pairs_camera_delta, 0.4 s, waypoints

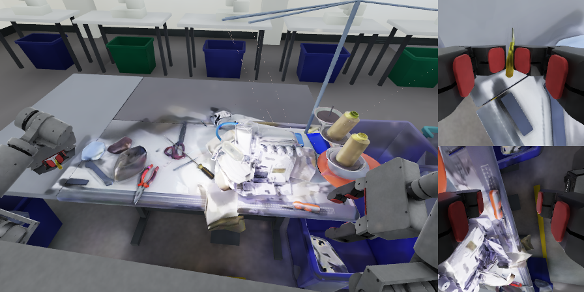R 390 237 707, -15 48 86, -33 80 -50, 106. L -717 74 926, -46 33 83, 66 -50 56, 2. Base. Head 8 45. Camera 774, 1 -71 -71

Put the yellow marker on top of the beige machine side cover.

R: position x=+0 y=+0 z=+0 rotation rx=+0.0 ry=+0.1 rz=+0.1 | L: position x=+76 y=-31 z=-25 rotation rx=-10.1 ry=+19.7 rz=+13.6 grip=-2 | base forward=+0 left=+0 turn_left=+0.0 | head pan=-0.1 tilt=+0.0
